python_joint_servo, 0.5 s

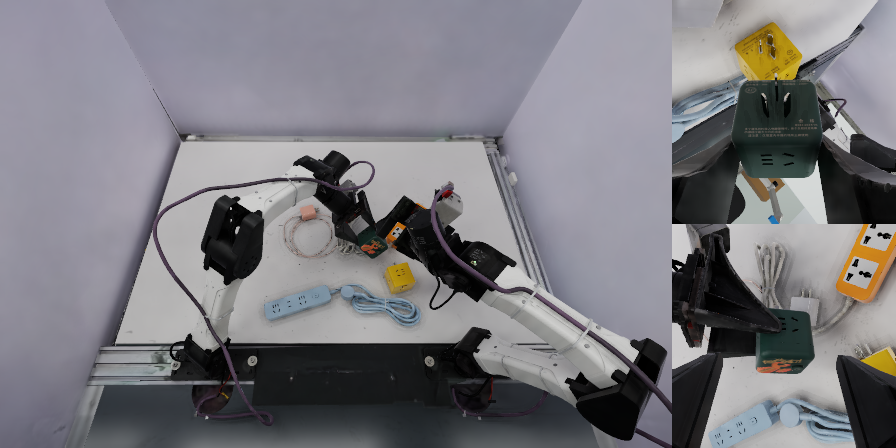R joints 43 59 52 -34 27 61, 255 -131 203, 81 14 -57, -23 -82 -52, 84. L joints -35 128 109 -55 46 -53, 295 -71 124, -27 -69 -68, 30 -73 62, 58. Camera -112 12 853, 52 0 -86, -1 -100 0
right.servo_j([0.754, 1.023, 0.910, -0.585, 0.467, 1.056])
right.gripper.move(0.084)
left.servo_j([-0.609, 2.240, 1.898, -0.968, 0.803, -0.929])
left.gripper.move(0.058)

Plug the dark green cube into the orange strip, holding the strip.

right.servo_j([0.748, 1.047, 0.919, -0.604, 0.467, 1.079])
left.servo_j([-0.595, 2.317, 2.033, -0.870, 0.954, -1.273])
left.gripper.move(0.017)
